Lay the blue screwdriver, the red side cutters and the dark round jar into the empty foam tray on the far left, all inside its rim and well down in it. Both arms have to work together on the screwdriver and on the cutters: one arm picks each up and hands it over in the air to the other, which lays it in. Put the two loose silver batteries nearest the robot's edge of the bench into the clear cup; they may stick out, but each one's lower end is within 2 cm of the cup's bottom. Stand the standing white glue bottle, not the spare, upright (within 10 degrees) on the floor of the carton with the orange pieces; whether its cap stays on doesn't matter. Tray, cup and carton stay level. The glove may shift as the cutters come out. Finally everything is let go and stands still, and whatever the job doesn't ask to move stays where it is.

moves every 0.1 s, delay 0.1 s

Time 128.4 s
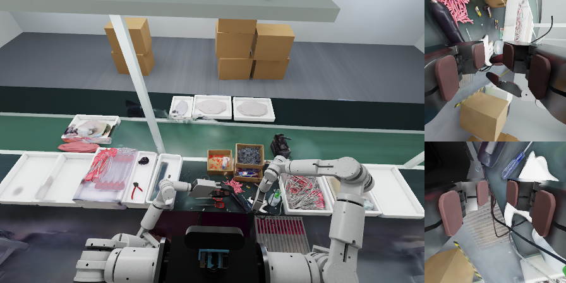C552 R576826369500600500549500587036e631659345 L537807388588546511545411505036e411792308

R501500497500531500500
R502501498500530500500
R502504498500523500500
R501506499500516499500
R501506499500509499500
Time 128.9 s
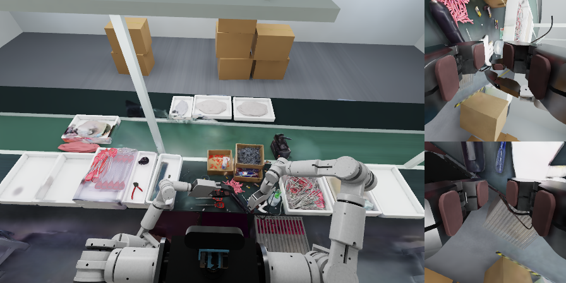C552 R576828367500600500588500547036e628656344 L537807388588546511545411505036e411792308

R501506499
R500503500
hold
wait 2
R500501501500498500500
R500501502500495500500
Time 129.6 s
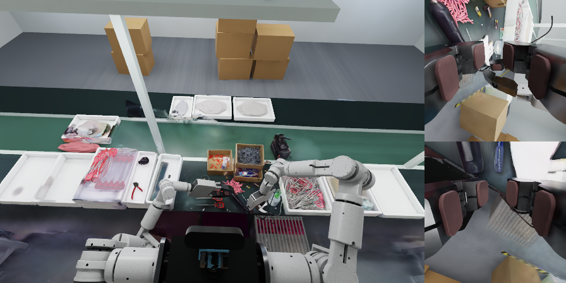C552 R576829368500600500589500546036e626657345 L537807388588546511545411505036e411792308

R500501503500489500500
R500502505500484500500
R499503507500482501500
R499504507500480501500
R499505506500482500500
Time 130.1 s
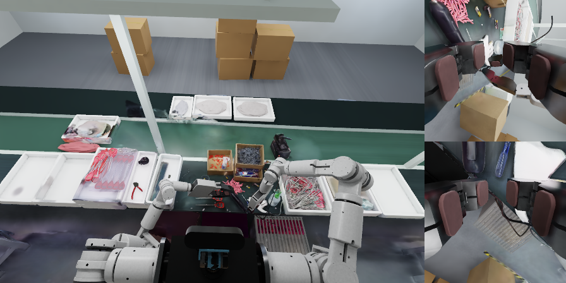C552 R576830370500600500573500568036e628660346 L537807388588546511545411505036e411792308

R498507506500485500500
R498509504500490500500
R499510502500495500500
R500507501
R499505501
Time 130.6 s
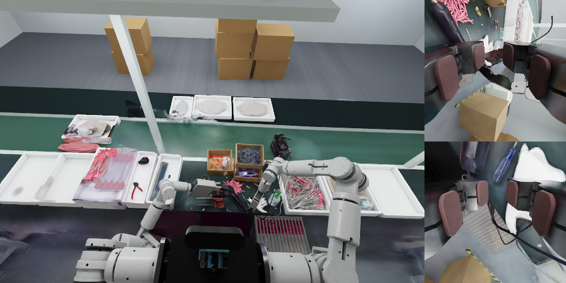C552 R576834372500600500559500581036e629665349 L537807388588546511545411505036e411792308

R499503501
hold
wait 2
R501501499
R501502498500499500500
R501505496500498500500
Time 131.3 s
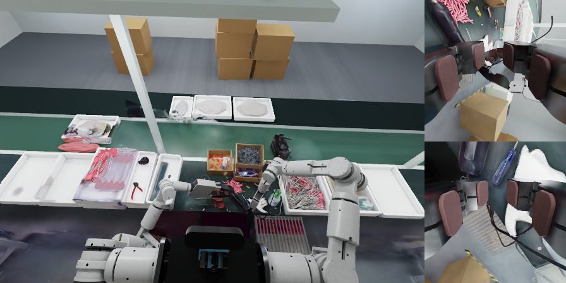C552 R576835373500600501558500581036e629666350 L537807388588546511545411505036e411792308

R502508495500497500500
R502508496
R501507498
R500504501
R499502503
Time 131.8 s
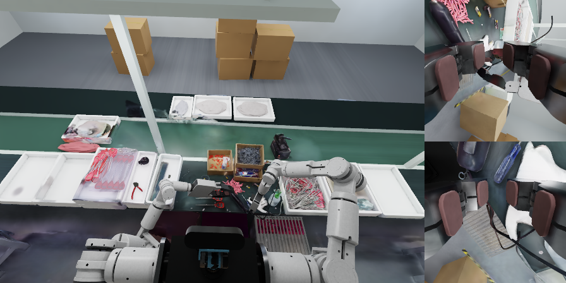C552 R576838372500600501556499583036e628667350 L537807388588546511545411505036e411792308

R499501505
R498500506
R498499506
R499499503
R498499502
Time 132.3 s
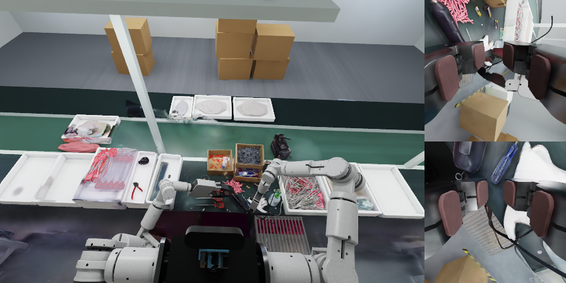C552 R577838373500600500556500583034e628668351 L537807388588546511545411505036e411792308

hold
R500501500
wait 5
R500499500
R501497500
R502492500
R503489501
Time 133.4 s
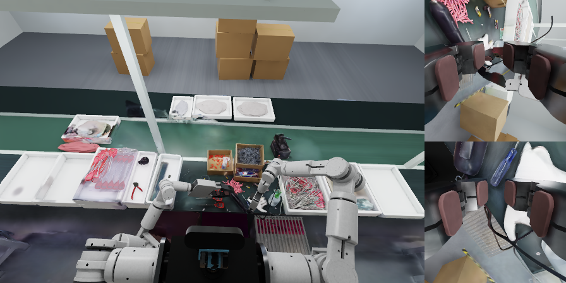C552 R576837373500600500556500583036e629668351 L537807388588545511545411505036e411792308

R506489505
R509490510
R513493515
R515496519
R514500517
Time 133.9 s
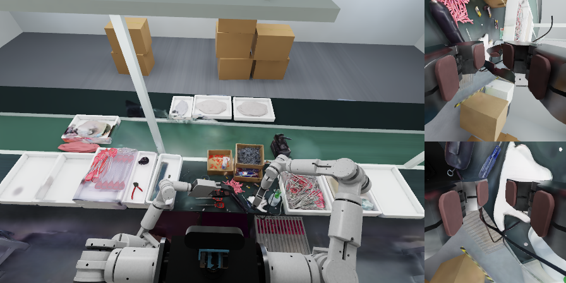C552 R581832378500600501555500583036e634666348 L537807388588545511545411505036e411792308

R512502514
R508503509
R504503505
R501501501
hold
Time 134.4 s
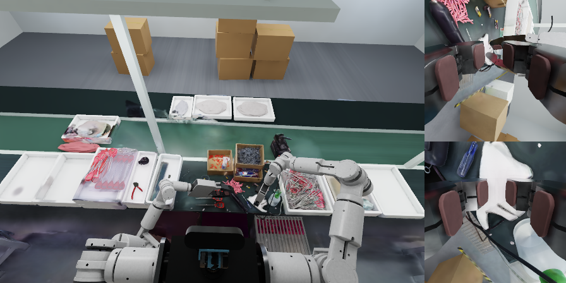C552 R586833384500600501555500583036e637669348 L537807388588545511545411505036e411792308

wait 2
R500503500
R500504500
R500507500
R500509501
R500509500
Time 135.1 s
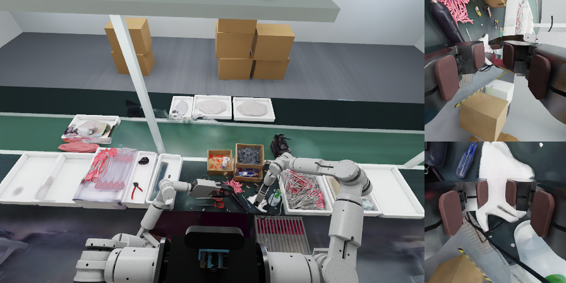C552 R586835383499600501556500583036e637670349 L537807388588545511545411505036e411792308

R500508499
R500505500
R500503501
R501502503
R500501505
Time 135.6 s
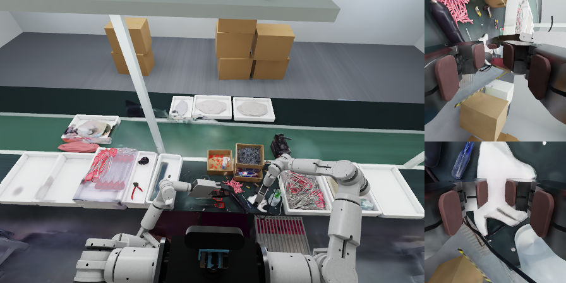C552 R586838384500600500556500583036e636672350 L537807388588545511545411505036e411792308

R500501508
R500501511
R500501512
R500502511
R499501508
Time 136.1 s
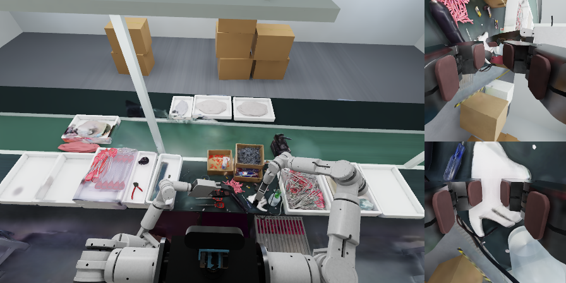C552 R586838388500600500556500583036e636673351 L537807388588545511545411505036e411792308

R499501506
R500496504
R500491501
R497488496
R494487490
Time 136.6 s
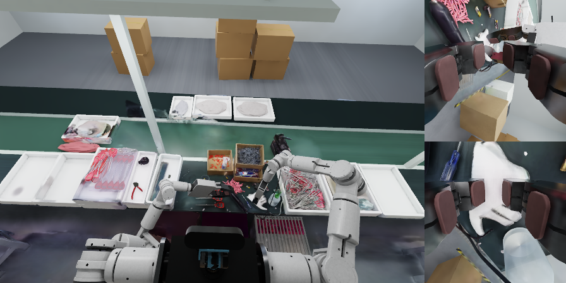C552 R586836390500600500556500583036e636673351 L537807388588545511545411505036e411792308

R490491482
R488495476
R486497473
R485500473
R489503479
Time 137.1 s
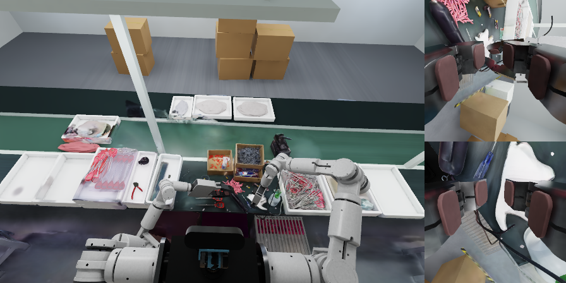C552 R579833379499600500556500583036e633667349 L537807388588545511545411505036e411792308

R492504485
R495505492
R498504497
R500502499
hold
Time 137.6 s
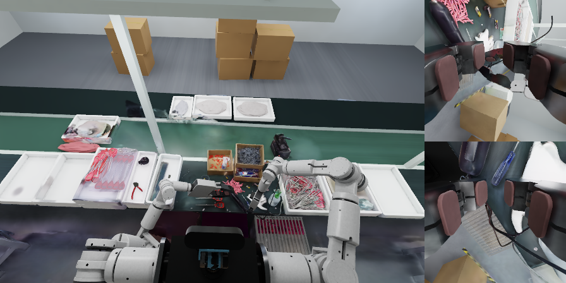C552 R576834373500600500556500583036e629666350 L537807388588545511545411505036e411792308

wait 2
R500502500
R500504501
R500507501
R500510501
R500509501
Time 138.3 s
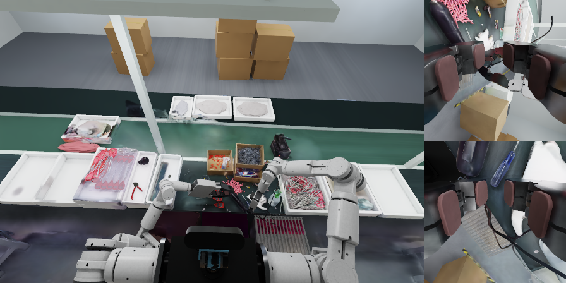C552 R576836374500600501556500583036e629667350 L537807388588545511545411505036e411792308

R500506500
R500503500
R500502500
hold
R500501500
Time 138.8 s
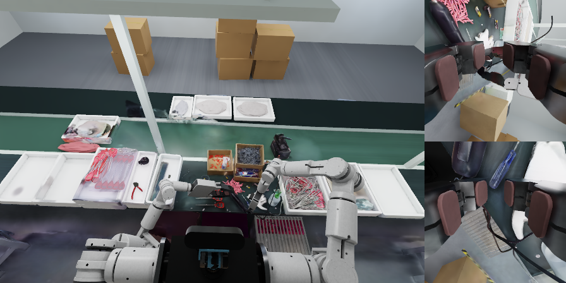C552 R576839374500600500556500583036e628669351 L537807388588545511545411505036e411792308

R500502500
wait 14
R500502500
R500503500
R500503500
R500503501
R500503500
R500503500
R500503500
R500503500
R500503501
R500503501
R500503500
R500503500
R500503500
R500503500
R500503500
R500502500500500500492
R500501500500500500492
R500501500500500500496
R501501500500500500494
hold
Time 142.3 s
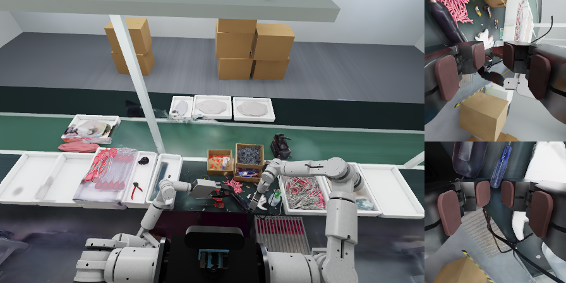C552 R576839374500600500556500583023e628669351 L537807388588545511545411505036e411792308

hold
hold
hold
R502500499500501500500
R503500499500503500500
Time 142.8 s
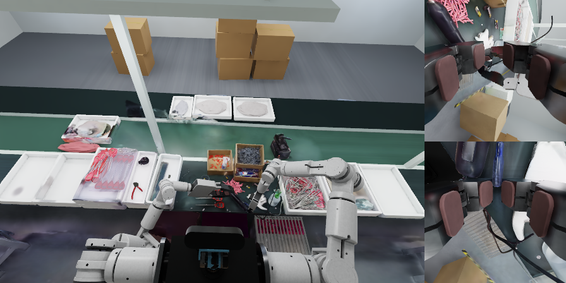C552 R576839374499600501556500583022e628669351 L537807388588545511545411505036e411792308

R504500498500507500500
R505500497500509499500
R505500497500510499500
R500500500500500500500
R500500500500500500500
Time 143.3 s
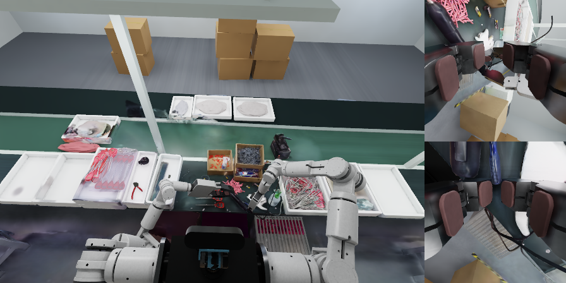C552 R577839374500600501564500577022e628668351 L537807388588545511545411505036e411792308

R501501499500506500500
hold
hold
hold
R500499500500500500506
R500499500500500500506
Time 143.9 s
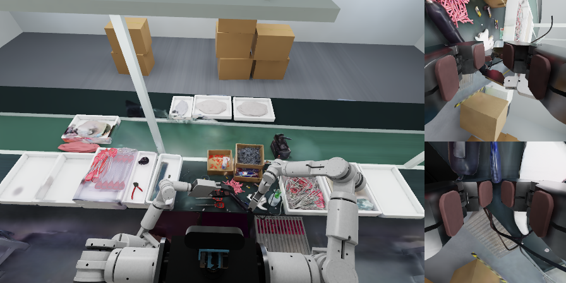C552 R577839374500600501566499575023e628668351 L537807388588545511545411505036e411792308

R500499500500500500505
R500498500
R500499500500498500500
R500499500500497500500
R499499500500494500500
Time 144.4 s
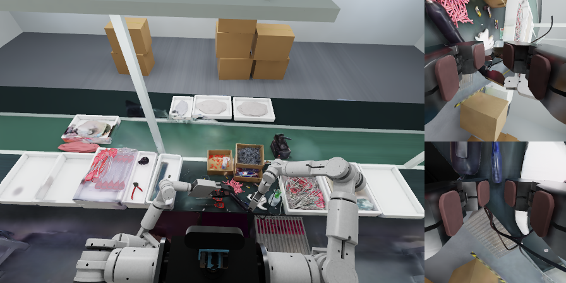C552 R577839374500600501565500576032e628668351 L537807388588545511545411505036e411792308

R498500501500491500500
R497500502500493500500
R497500502500494500500
R497500502500495500500
R498500502
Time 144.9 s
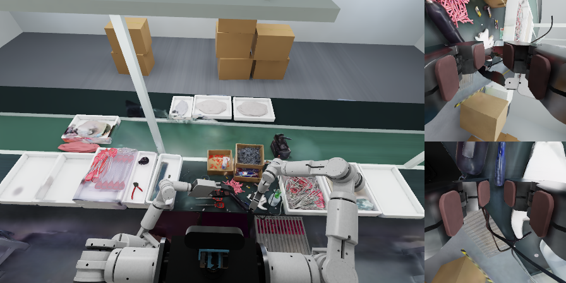C552 R576839374500600501554500584031e629669351 L537807388588545511545411505036e411792308

hold
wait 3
R499500501
R499501502
R500501501500499500493
R500501500500499500493
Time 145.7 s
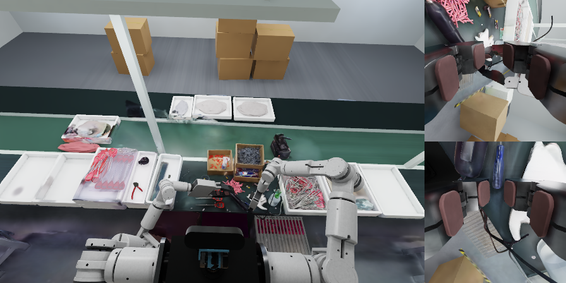C552 R576839375500600501553499585028e628669351 L537807388588545511545411505036e411792308

R500501500500500500493
R500501500500500500494
hold
R500500500
hold
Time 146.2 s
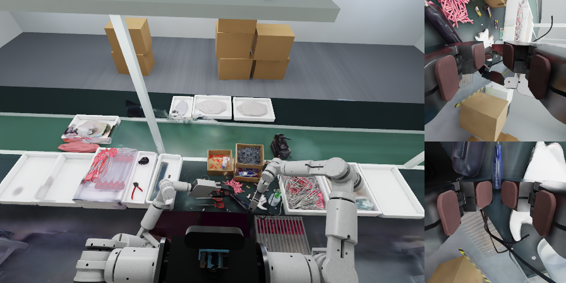C552 R576839375500600501553500585018e628670352 L537807388588545511545411505036e411792308

hold
R500500499500501500500
R501500499500502500500
R503500498500504500500
R504499496500506500500
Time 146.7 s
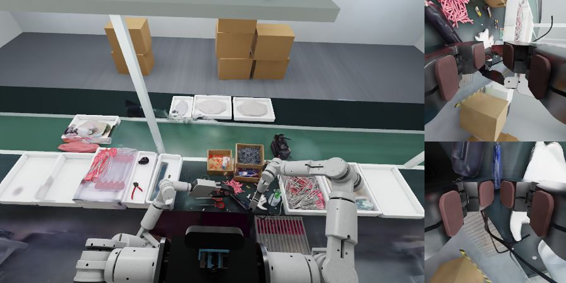C552 R576839375500600501555500584018e628669351 L537807388588545511545411505036e411792308

R504499495500507500500
R504500496500509500500
R504500496500510500500
R504500496500510500500
R504500497500507500500
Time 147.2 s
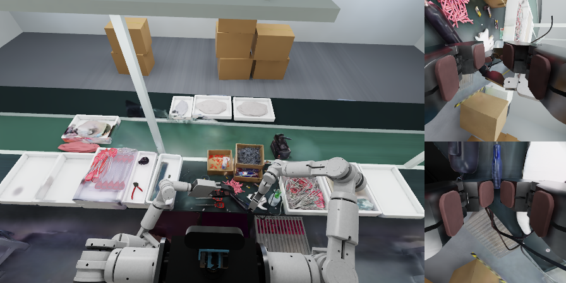C552 R578839373499600501568500573018e628667350 L537807388588545511545411505036e411792308

R503500498500505500500
R501500499500503500509
R500499500500501500509
R500499500499500500506
hold
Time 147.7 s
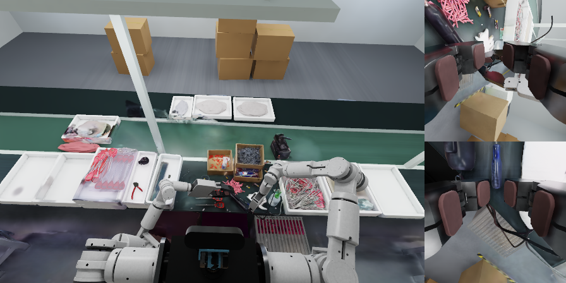C552 R579839372500600501571500570029e628667350 L537807388588545511545411505036e411792308

R499499502
R498499501
R497499502
R498500503
hold
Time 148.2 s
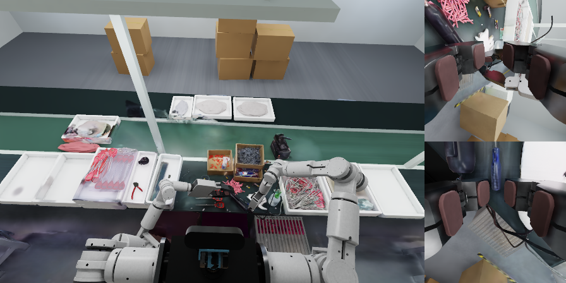C552 R578839373499600501572500570031e628667350 L537807388588545511545411505036e411792308

hold
hold
hold
R498500500
R497501500500499500500
R498501500
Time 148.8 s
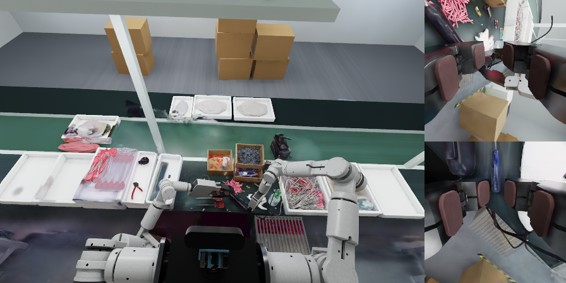C552 R577839373499600500571500570031e628667350 L537807388588545511545411505036e411792308

R499501500
R500501500500500500487
R500501500500500500487
R500501500
R500501500
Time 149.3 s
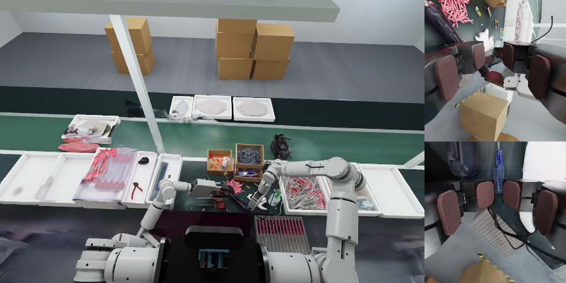C552 R577839373499600500571500570017e628668351 L537807388588545511545411505036e411792308

R500502500
hold
R500499500
R500497500
R500491500
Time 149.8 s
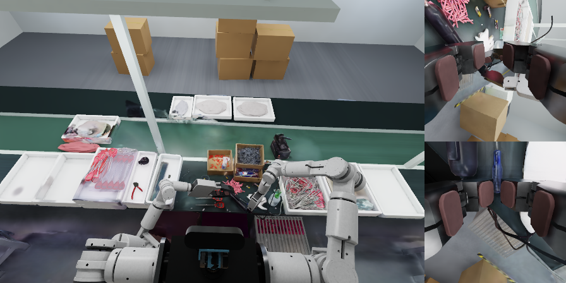C552 R577839373499600500571500570018e628667350 L537807388588545511545411505036e411792308

R501486500
R501483501
R501481501
R500485501
R500491501
